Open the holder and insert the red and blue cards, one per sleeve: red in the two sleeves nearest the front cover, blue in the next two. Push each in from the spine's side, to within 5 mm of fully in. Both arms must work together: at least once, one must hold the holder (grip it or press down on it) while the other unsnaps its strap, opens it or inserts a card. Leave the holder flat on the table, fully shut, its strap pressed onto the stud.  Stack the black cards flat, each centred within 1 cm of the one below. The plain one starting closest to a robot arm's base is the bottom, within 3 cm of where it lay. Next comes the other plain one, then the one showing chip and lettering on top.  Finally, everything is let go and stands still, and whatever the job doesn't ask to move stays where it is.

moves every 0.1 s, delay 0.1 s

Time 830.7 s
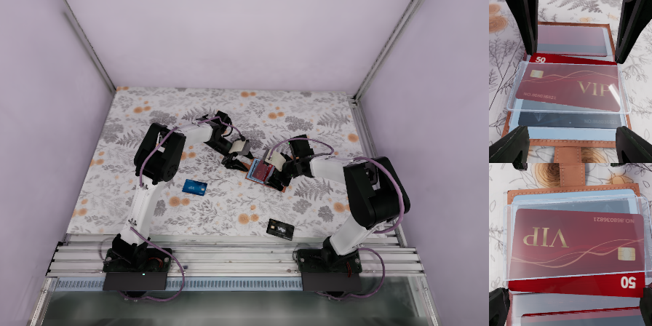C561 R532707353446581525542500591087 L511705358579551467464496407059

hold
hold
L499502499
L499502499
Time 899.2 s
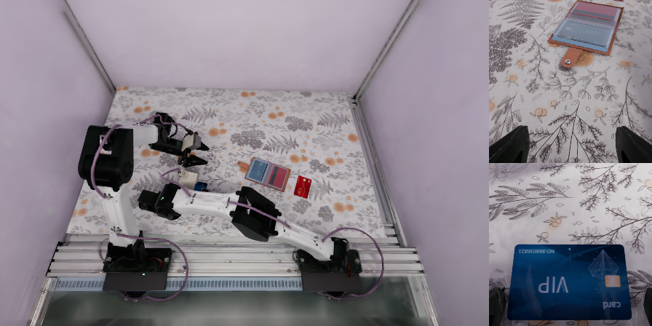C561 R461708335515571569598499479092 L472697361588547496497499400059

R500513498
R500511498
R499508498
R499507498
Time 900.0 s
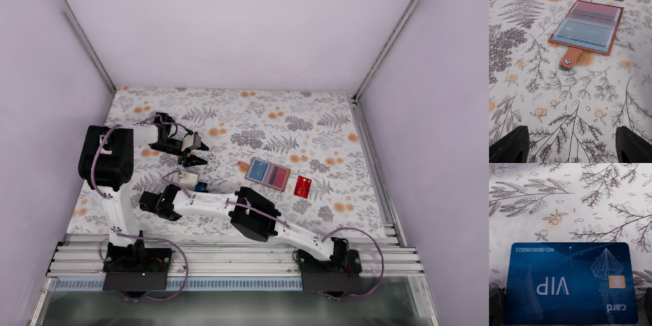C561 R461710336515570570598500479092 L472697361588547496497499400059

R501505497
R501505497
R501505497
R501505497
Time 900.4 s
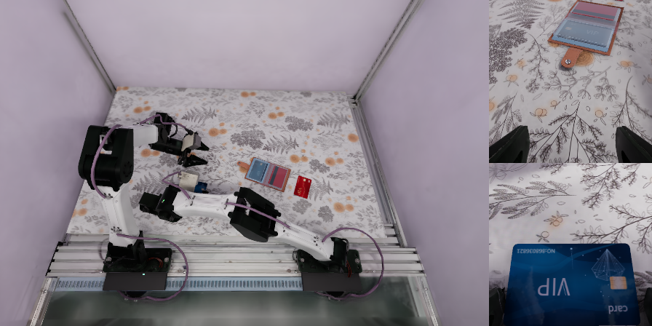C561 R461710336515569571598501479092 L472697361588547496497499400059

R501505497
R501505497
R501505497
R501505497
R501504497
R501505497498499499495
R501504497498499499495
R501504497498499499492
R501504498497499499492
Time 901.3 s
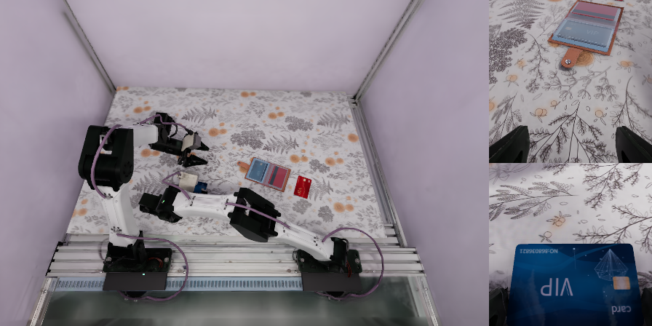C561 R461710336514568572598502479087 L472697361588547496497499400058

R502504497497499499492
R502504497497500499492
R502504497497500499495
R502504497497500499495
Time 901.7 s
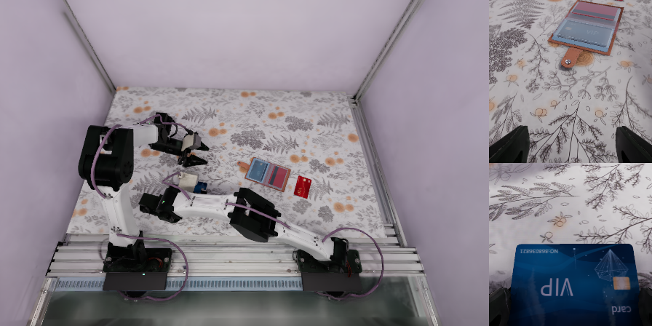C561 R461710336514568572598502480084 L472697361588547496497499400058

R502503497497500499506
R502503497497500499500
R502503497497500499500
R502503497497500499500
R502503497497500499500
R502503497
R502503497
R502503497
R502503498
R502503497
R502503497
R502503497
R502503498
R502495497500500499500
R502486497502500498500
R502478497504500498500
R501470497507500497500
R500471499508500498500
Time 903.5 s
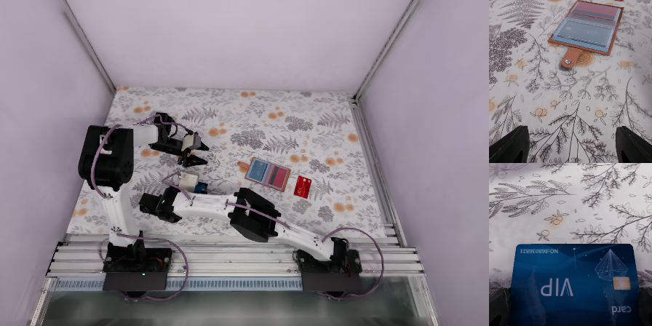C561 R461709335515569571598499480084 L472697361588547496497499400058

R497472502508500500500
R494474506510500503500
R493474509510501505500
R492474510511501505500
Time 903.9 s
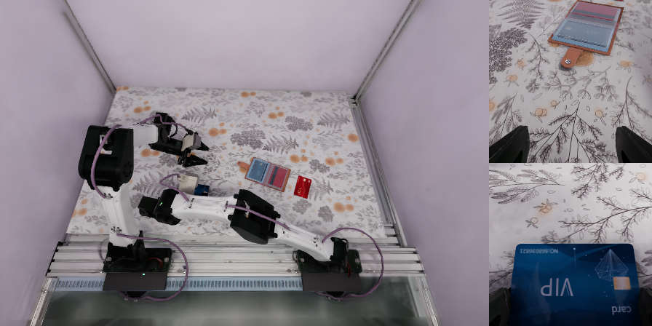C561 R463709333518570569598494481084 L472697361588547496497499400058

R492474510511501505500
R492475510510501505500
R493477510510501504500
R496480509509500503500
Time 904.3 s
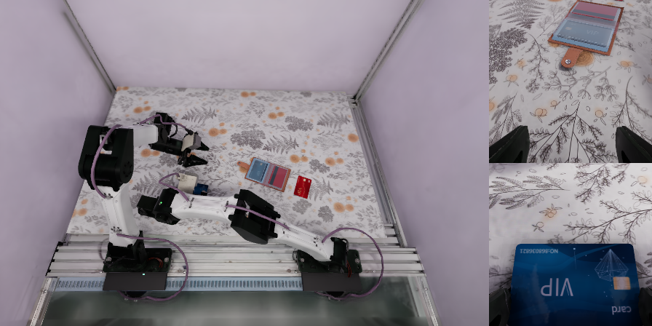C561 R462707333516569570598497480084 L472697361588547496497499400058

R498484507508500501500
R500488506506500500500
R499491504504500501500
R499493502
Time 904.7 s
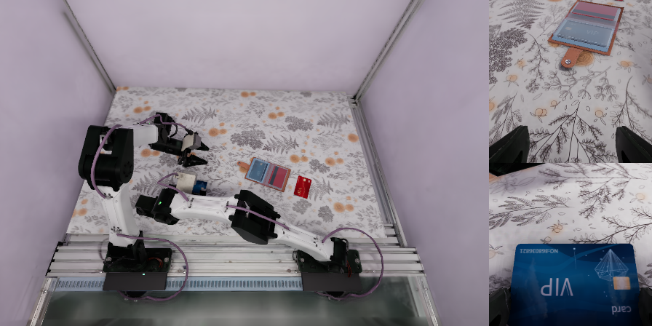C561 R461704334516565574598498480084 L472697361588547496497499400058

R499495501
R499496500
R499496500
R500497500
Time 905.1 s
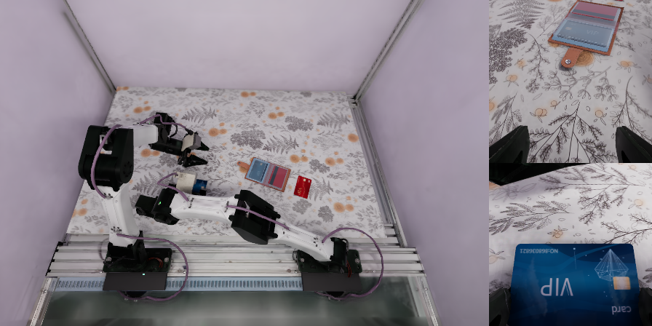C561 R461703335516563576598499480084 L472697361588547496497499400058

hold
hold
R501504499
R501504499
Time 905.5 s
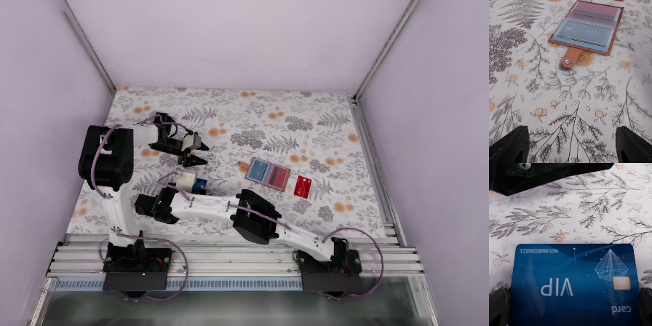C561 R461702335515563576598500480084 L472697361588547496497499400058

R500504499
R500504500
R500503500
R500503499
R514499502499493499500
R528496505499487500500
R531491506500484500500
R519478512500481508500
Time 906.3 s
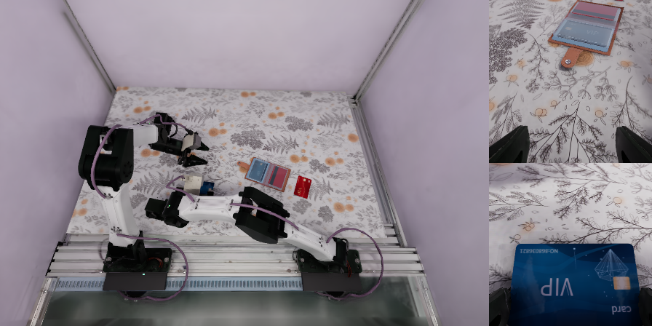C561 R471705333516564575599491487084 L472697361588547496497499400058

R511477518501480512500
R514488516500481508500
R517493515500479506500
R515493514500477506500
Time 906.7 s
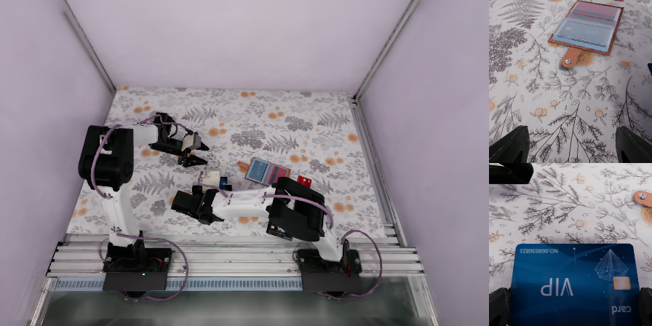C561 R482699335501564577600495502084 L472697361588547496497499400058

R514494511499478505500
R516490513500477506500
R514488514500476507500
R514492511500477505500
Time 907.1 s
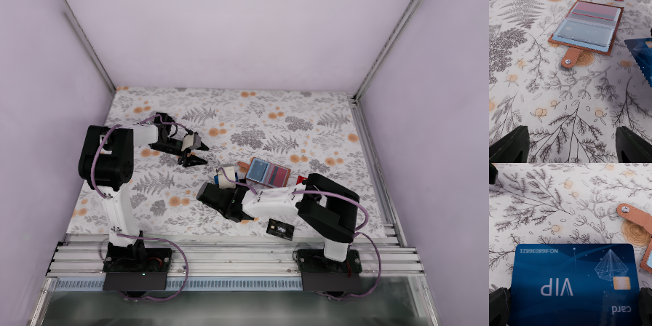C561 R493698338487565575598497520084 L472697361588547496497499400058

R516492511500476505500
R515492510501474505500
R514495507501476505500
R517494508501474505500
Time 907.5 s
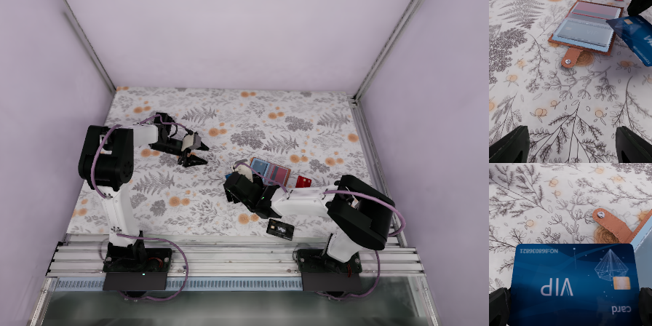C561 R505697341474566570593498536084 L472697361588547496497499400058

R516492508501472505500
R514494506501474505500
R517494506502473505500
R517495504502470505500
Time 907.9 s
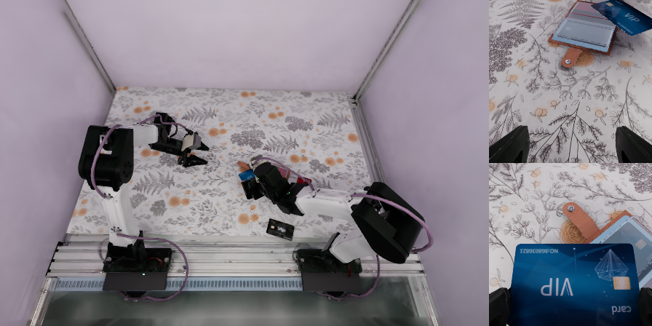C561 R517696344462567564586500551084 L472697361588547496497499400058

R514497502501472504500
R518496503502471504500
R518497500502468505500
R516501496500470504500
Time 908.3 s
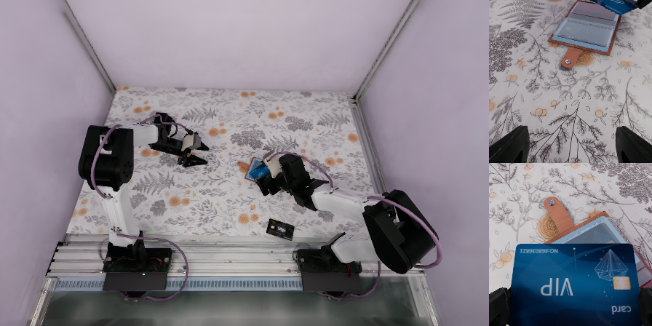C561 R527696347451566557576501565084 L472697361588547496497499400058

R522504495500470504500 L511502500500503500500
R521505493499467504500 L523505500500506500500
R517504494499469505500 L526506500500507500500
R521502499500470505500 L532508498499509500500
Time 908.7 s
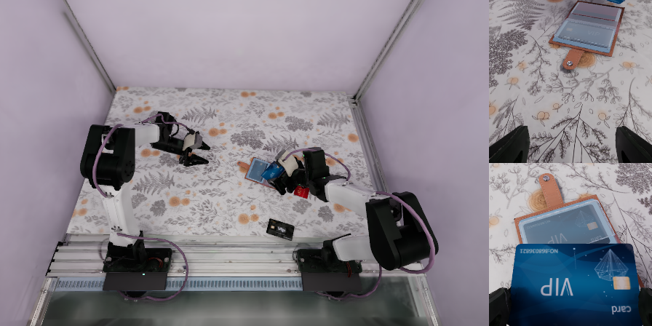C561 R539698349441567546563502578084 L474698362588547494494499400058

R520500498501468507500 L532508498499509500500
R517499497501470507500 L527506501499508500500
R508504495500477506500 L531507499499509500500
R494508489499483506500 L535508497498511500500
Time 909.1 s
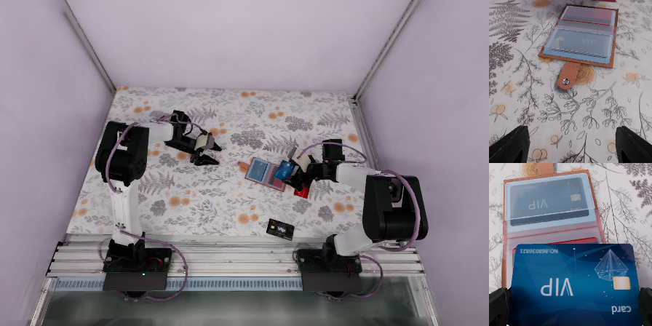C561 R549700352435568533547502588084 L483700362587547486485500401058

R487512489498488505500 L540509497499512500500
R488513494498492505500 L539510495499512500500
R489511495498494505500 L529508493499510500500
R490507497499495505500 L523506494498508500500
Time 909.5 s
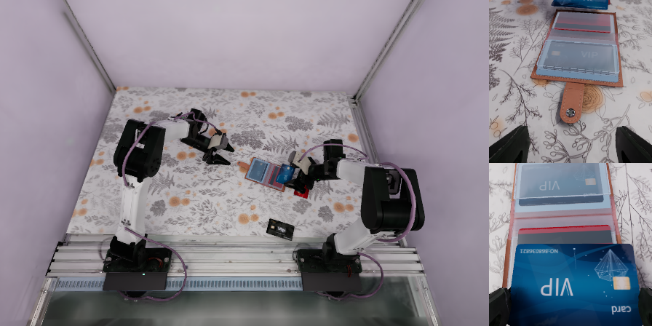C561 R549703349433570526539503592084 L495703363585547477474499403058

R491503498500496505500 L519504496499507500500
R491503498500496505500 L518503496499506499500
R492503498499496505500 L516503494499506499500
R492503498499496505500 L514503493499506500500
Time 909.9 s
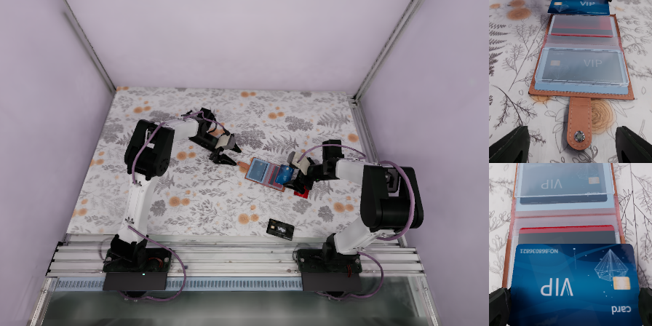C561 R549704349433570526538502593084 L500705364584547472468499405058

R492503498499497506500 L512502494499505499500
R492504498499497506500 L508501495499503499500
R493503499500498505500 L504501494
R495504499500498504500 L503500495
